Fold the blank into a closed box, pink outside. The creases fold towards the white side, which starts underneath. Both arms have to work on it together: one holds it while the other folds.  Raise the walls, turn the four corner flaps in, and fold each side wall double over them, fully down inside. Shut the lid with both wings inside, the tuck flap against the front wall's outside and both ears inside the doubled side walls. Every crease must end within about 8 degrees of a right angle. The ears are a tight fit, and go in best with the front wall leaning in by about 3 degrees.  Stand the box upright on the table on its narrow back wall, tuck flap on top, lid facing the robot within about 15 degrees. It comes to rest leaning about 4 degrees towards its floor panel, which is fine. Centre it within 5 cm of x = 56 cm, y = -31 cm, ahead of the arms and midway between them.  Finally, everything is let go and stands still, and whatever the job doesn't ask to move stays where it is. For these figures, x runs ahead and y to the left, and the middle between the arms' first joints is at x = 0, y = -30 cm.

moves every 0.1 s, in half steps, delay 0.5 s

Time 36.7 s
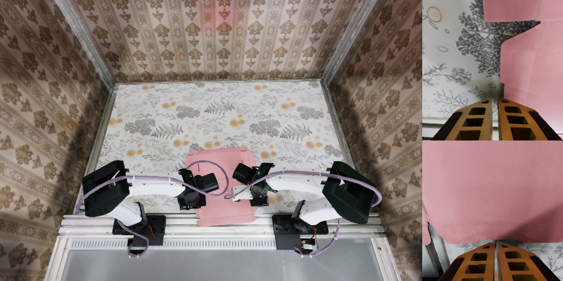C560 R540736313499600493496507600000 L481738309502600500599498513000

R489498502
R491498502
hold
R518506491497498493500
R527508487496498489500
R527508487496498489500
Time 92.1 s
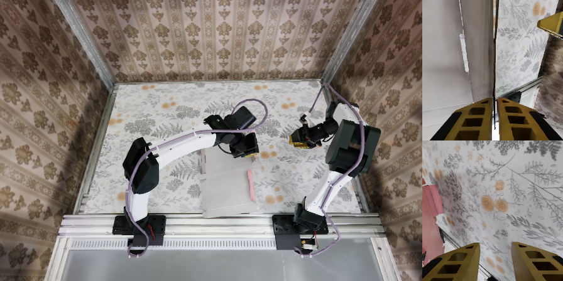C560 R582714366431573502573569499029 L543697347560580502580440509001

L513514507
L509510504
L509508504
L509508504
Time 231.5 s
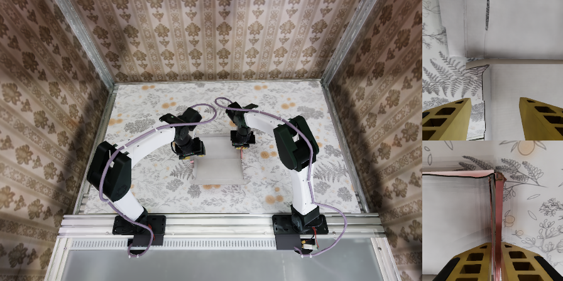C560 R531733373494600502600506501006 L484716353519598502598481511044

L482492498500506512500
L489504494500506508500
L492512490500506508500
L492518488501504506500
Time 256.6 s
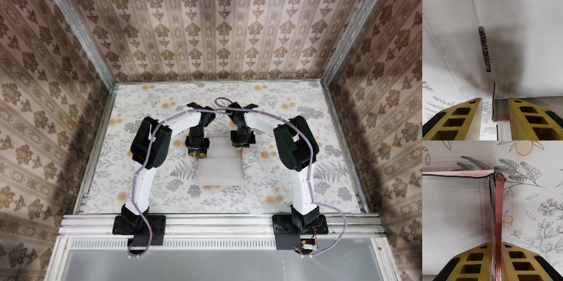C560 R532733373495600502600505501005 L485733361500596473600499496021

L488490530509552496500
L489490533509556494500
L487492534509556494500
L487494532509556496500
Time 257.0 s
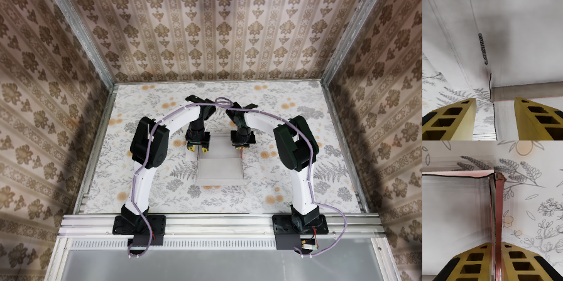C560 R532733373495600502600505501005 L485727364501597475599496490034

L489496534509556496500
L491496535511556494500
L490496537511558494500
L492494539512558492500
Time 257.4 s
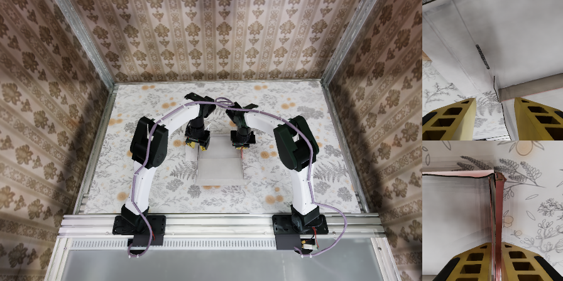C560 R532733373495600502600505501005 L485726367499598479594494467034

L495496546514556493500
L498500551514556491500
L499504553516556491500
L501510557516556491500
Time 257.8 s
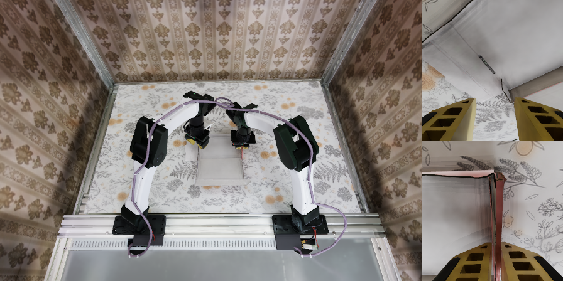C560 R532733373495600502600505501005 L484725369497598481584492446034

L502510560516556491500
L504510562518556489500
L504510562518558489500
L504508562518558489500
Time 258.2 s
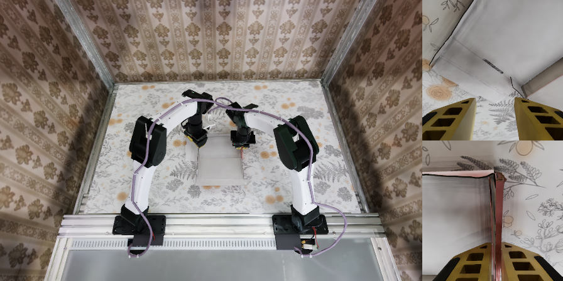C560 R532733373495600502600505501005 L482725371496599484568491427034

L504506552516544491500
L506506550516540491500
L506506550516538491500
L507506548516538491500
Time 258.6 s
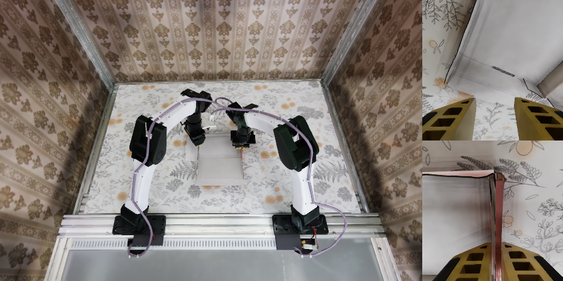C560 R532733373495600502600505501005 L481726375496599488546491411034

L506506550516536493500
L505508548516536493500
L505508548514538493500
L507506546514530493500
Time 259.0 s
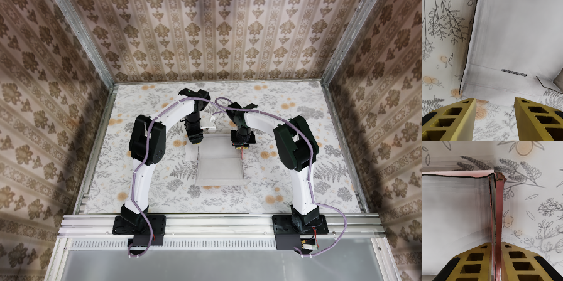C560 R532733373495600502600505501005 L481727377498600490531492405034

L506504540513522495500
L509502535511514494500
L512498533511510494500
L510498531511508494500
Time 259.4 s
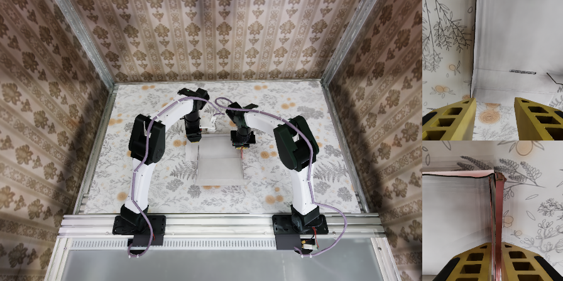C560 R532733373495600502600505501005 L480728380499600493516493402034

L510498531511506494500
L507500526509504496500
L504500519507502497500
L504500511
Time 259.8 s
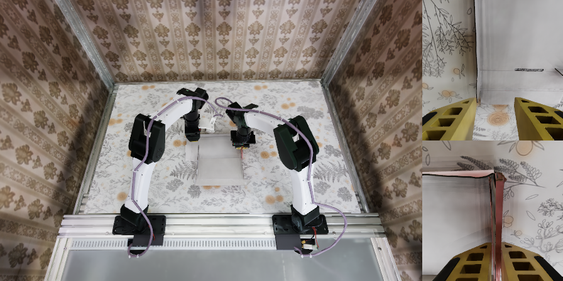C560 R532733373495600502600505501005 L480729381499600493510494401034

hold
hold
hold
hold
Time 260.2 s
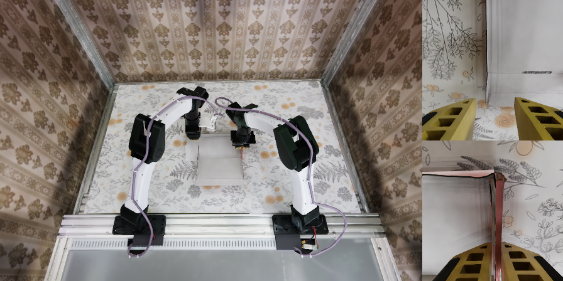C560 R532733373495600502600505501005 L481728384501600498508497400034

L498514502
L497528504
L495542505
L491552502
L491544496
L491532492
L493518493
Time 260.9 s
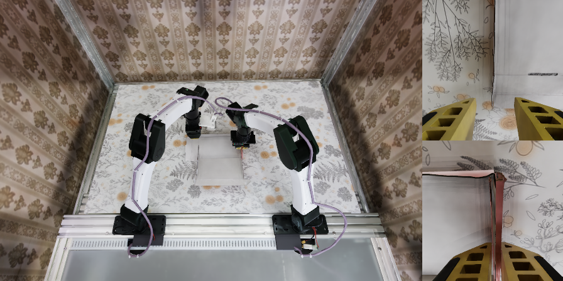C560 R532733373495600502600505501005 L481729386502600499507499400034

L492512490
L490512488
L491512486
L492510488496500501466
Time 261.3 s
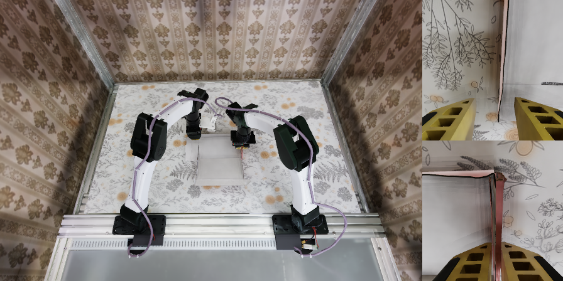C560 R532733373495600502600505501005 L481734387502600500507500400034

L495504493498500502466
L498498498500500500487
hold
hold
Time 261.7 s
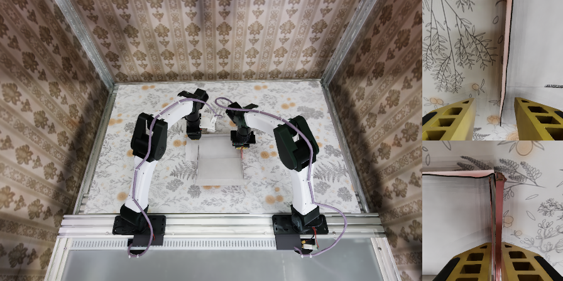C560 R532733373495600502600505501005 L481735387502600499507499400034

hold
hold
hold
hold
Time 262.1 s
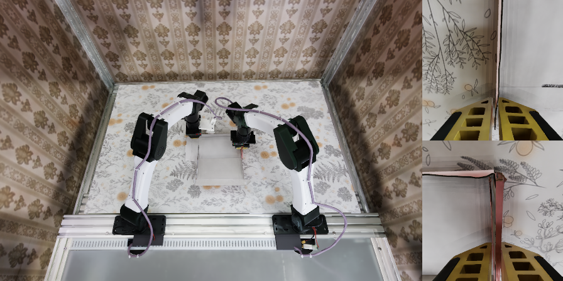C560 R532733373495600502600505501005 L480736386501600498507498400001

hold
L500498498500488500500
L501498496500478500500
L501498494500468498500
L502498492500460498500
L502498490498456498500
L502498490498454500500
L504498491498448500500
L506498491498442498500
L508498491498448498500
L508498491498450498500
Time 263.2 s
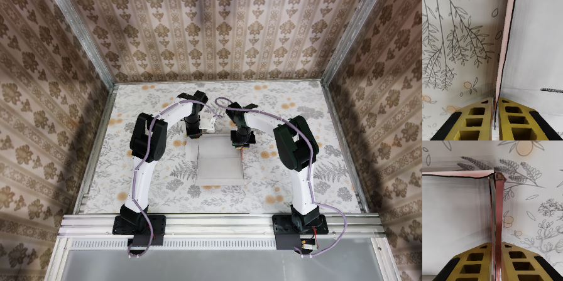C560 R532733373495600503600505501005 L480736386501600499518499402001

L508498491498452498500
L508498491498452498500
L510498492498454498500
L510498490498454498500
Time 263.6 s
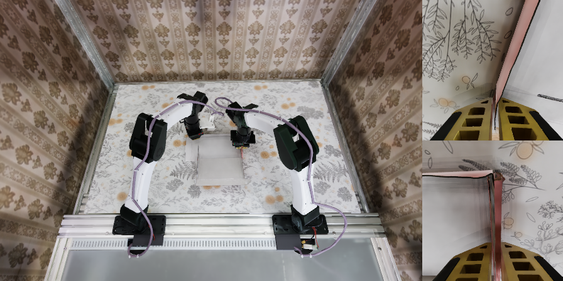C560 R532733373495600503600505501005 L481736385502600499539498408001

L510498490498454498500
L510498490498454498500
L512498490498454498500
L512498490498454498500
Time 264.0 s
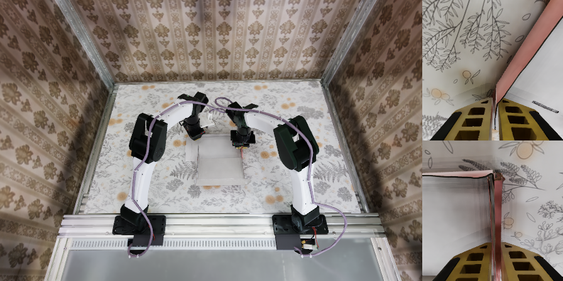C560 R532733373495600503600505501005 L481736385502600499557498418001

L512498490498454498500
L512498490498454498500
L512498490498454498500
L512498490498454498500
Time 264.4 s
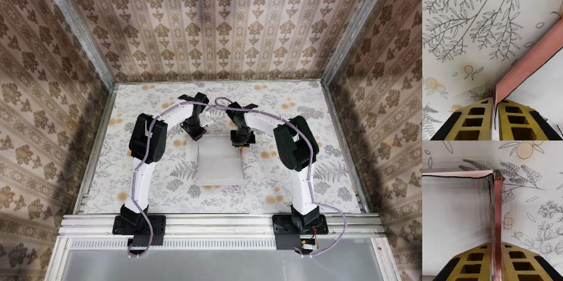C560 R532733373495600503600505501005 L482736385502600499572498431001

L514498491498456500500
L514498491498456500500
L514498493498452498500
L514498493498448498500
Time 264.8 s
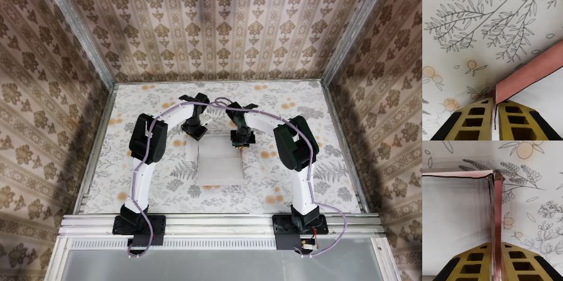C560 R532733373495600503600505501005 L482736385502600500585498447001

L516498493498446498500
L518498493498444498500
L518498493498444500500
L518498493498442500500
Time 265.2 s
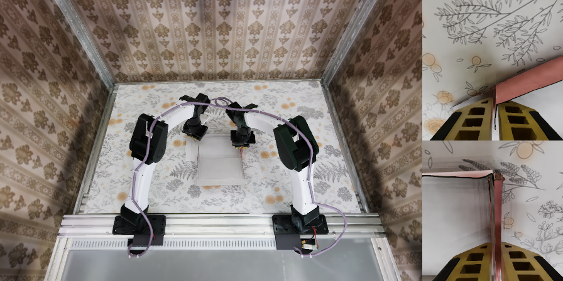C560 R532733373494600503600505501005 L482736385503600500594498465001

L516498493498458500500
L513498495498472500500
L513498495498486500500
L513498495498492500500
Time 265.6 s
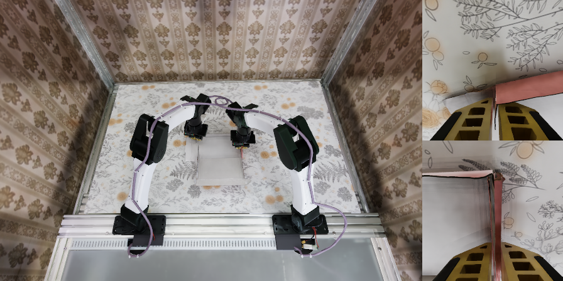C560 R532733373494600503600506501005 L483736385503600501599497489001

L511498494
L511498494
L511498496
L511498496
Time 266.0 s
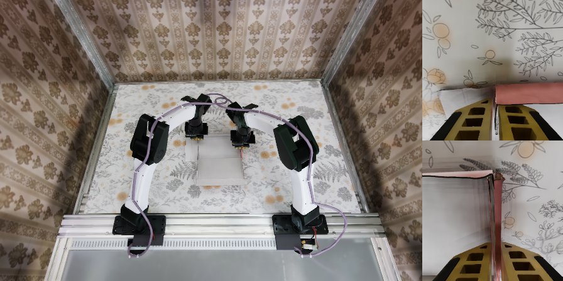C560 R531733373494600503600506501005 L483736385503600501600497505001

L511498496
L509500496
L507500497
L507502497
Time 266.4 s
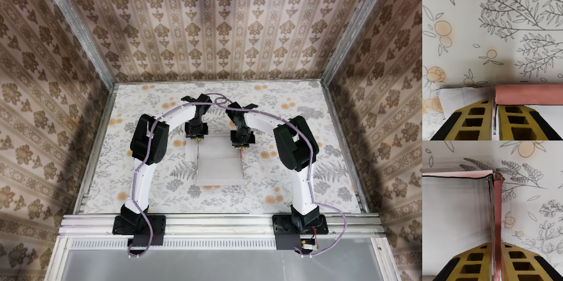C560 R531733373494600503600506501005 L483736385502600502600498508001

L505502497
L505502497
L505502497
L505502497
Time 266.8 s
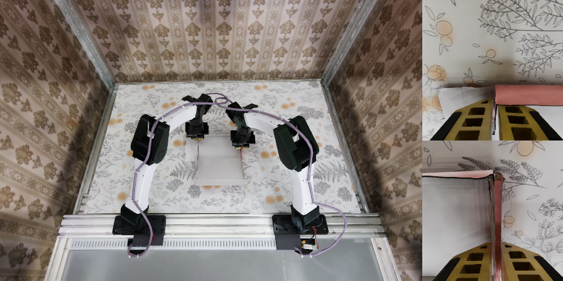C560 R532733373494600503600506501005 L483736385501600502600499508001

L505502497
L505502497
L503500496
L503500496
L503500496
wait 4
L502500498498500498520
L502500498498500498520
L498500500500500500514
L484500509503498505500
L477500512505496507500
L479500512505498507500
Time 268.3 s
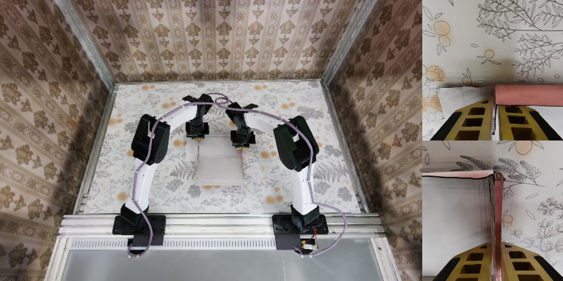C560 R532733373495600502600505501005 L484736385502600501600498508006

L482500511503498507500
L482500509503498507500
L485484505503498507500
L489466502
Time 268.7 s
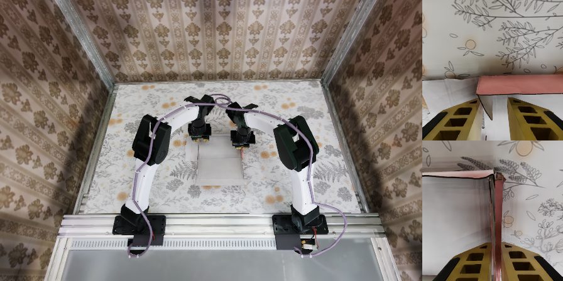C560 R532733373495600503600505501005 L487736383505600499600495506019

L494450499
L498436500
L485442495505500485505
L470452486506502469505
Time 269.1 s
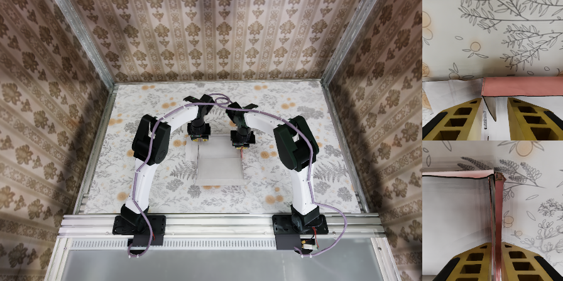C560 R532733373495600503600505501005 L485736384503600499600497507019

R500500498502500502500 L459454481507504455500
R500500498501500504500 L467452493512504443500
R502500498501500506500 L485452505517508436500
R501500496498500508500 L495456503520512433500
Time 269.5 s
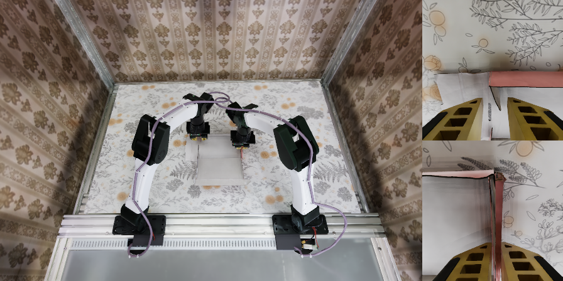C560 R532733373495600503600505501005 L485733383502600498600498507021

R501500494500500510500 L498458502520512433500
R501500494500500510500 L498456502520512431500
R501500494500500510500 L503462505522512433500
R501500494498500510500 L509472504521514435500
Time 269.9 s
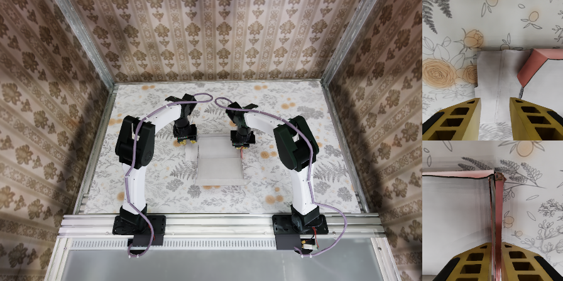C560 R532733373494600503600506501005 L472731378518598494598483511024

R501500494498500508500 L514478501521514439500
R501500494499500506500 L516478501522512443500
R501500494 L517476506520510453500
R501500494 L525480509519510465500
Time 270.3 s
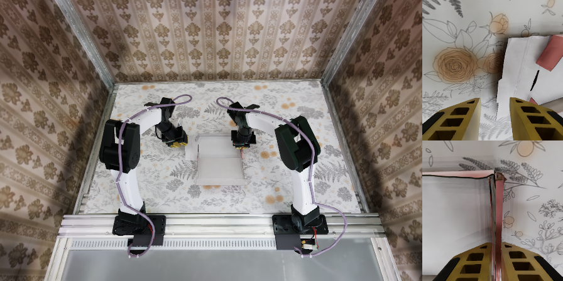C560 R532733373491600503600509501005 L465730374543590494590458512024

R501500494 L532484513518508473500
R501500496 L535492509515506478500
R501500494 L533498507512504482500
R501500496 L531500506509504486500
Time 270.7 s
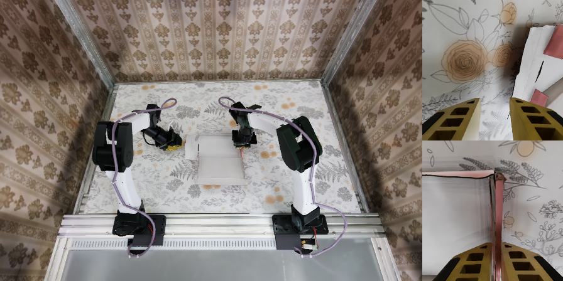C560 R532733373488599503599512501005 L463731372561579495579440510024

L531502506509504486500
L530498504507504485500
L528496504505502487500
L524494503505502487500
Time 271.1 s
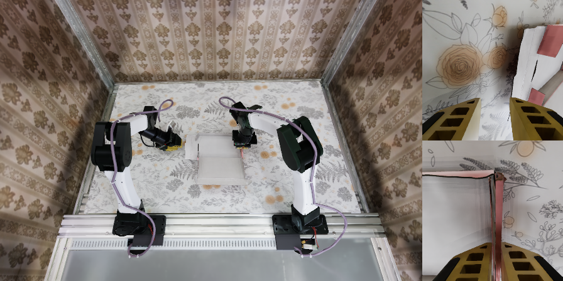C560 R532733373488599504599512501005 L464731372565576498576436506024

L524492503505502487500
L524492503503502486500
L524492501503502486500
L520492502502502488500
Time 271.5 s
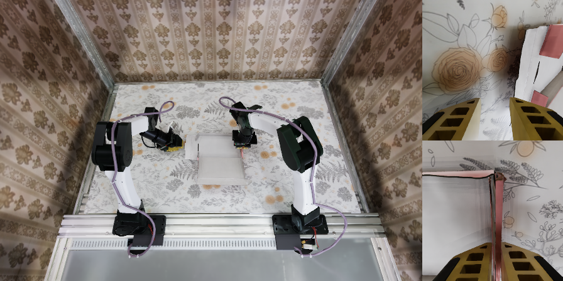C560 R532733373488599504599512501005 L465732373565576498576435505024

L514494501502500492500
L508496502
L504498501
hold
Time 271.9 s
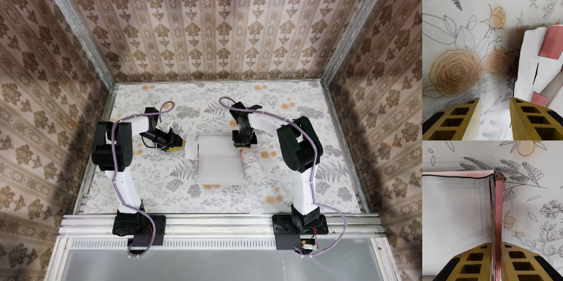C560 R532733373487599503599513501005 L467732373567575499575434503024

hold
hold
hold
L508498500
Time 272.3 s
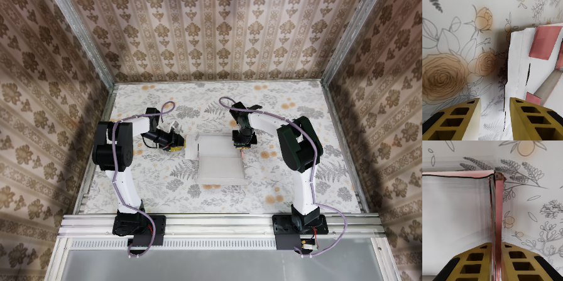C560 R532733373487599503599513501005 L468731373569572499572431502024

L518498500
L527498499
L528498502
L528492504
L527488506
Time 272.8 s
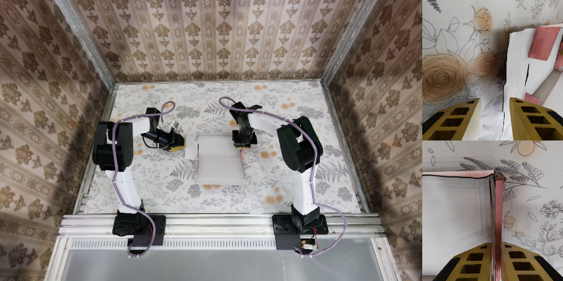C560 R532733373487599503599513501005 L469731373569572499572431503024

L517488506
L507490507
L498490510
L496490509506498501500
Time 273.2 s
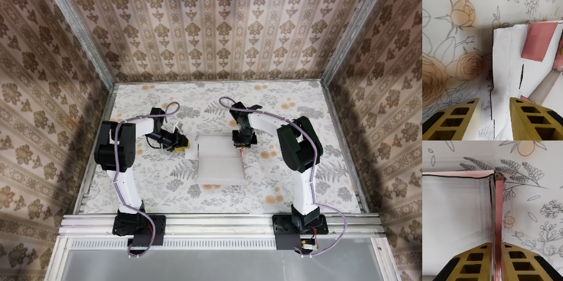C560 R532733373487599503599513501005 L474732372570572498572430503024

L496488507506500501476
L496486507505500503476
L496484507505500503492
L494484507505498505500
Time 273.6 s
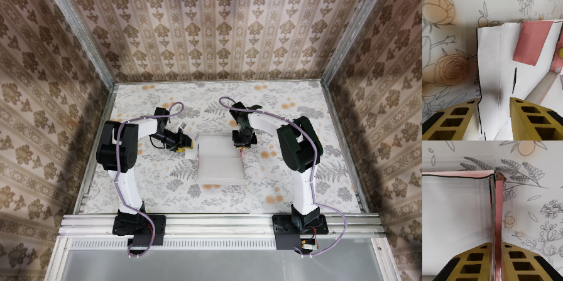C560 R532733373487599503599513501005 L477731372570572497572430504024

L493482505505498507500
L493482505507500507500
L493482505507500507500
L493482507507500506500
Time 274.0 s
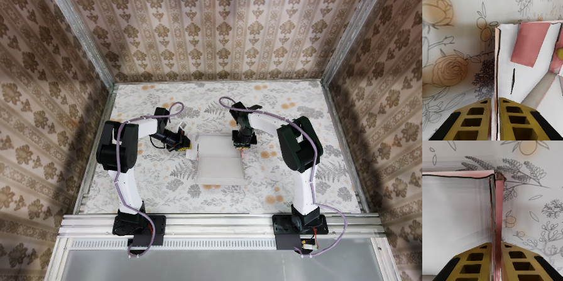C560 R531733373487599503599513501006 L477731372570571497571430504002

L493482507507498506500
L494482507507498506500
L494484507505498513500
R502500500501500494500 L497490505504500519500
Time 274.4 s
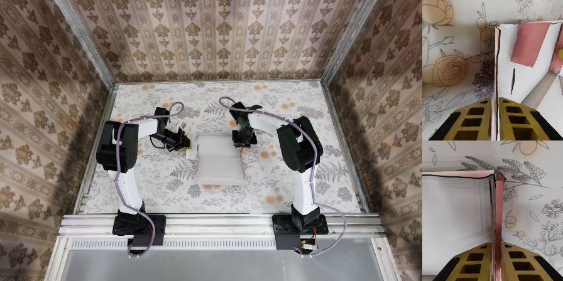C560 R531733373487599503599513501006 L477731372570572497572430504002

R502500500500500492500 L498494508503500525500
R502500500500500492500 L500494510505500527500
R504500503500502490500 L502492509505500527500
R502502502500502490500 L502492509505500526500
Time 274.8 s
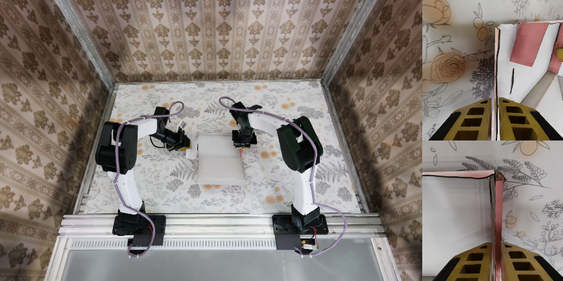C560 R531733373487599503599513501005 L477729372569573498573432504002

R500504502500502492500 L504490509503500525500
R500506502500502492500 L506488509503500523500
R500508502500502492500 L509486508503500523500
R500508500498502491500 L511488506504500521500
